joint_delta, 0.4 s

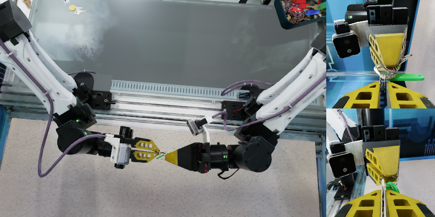R joints 37 65 21 43 -50 2, 168 -16 224, 5 100 0, 100 -5 -5, 2. L joints -35 63 23 41 49 89, 181 21 234, 10 -99 -1, 0 1 -100, 5. Camera 168 4 752, -20 -2 -98, -8 100 0

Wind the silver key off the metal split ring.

R500497501512385499498 L495494504493627499495
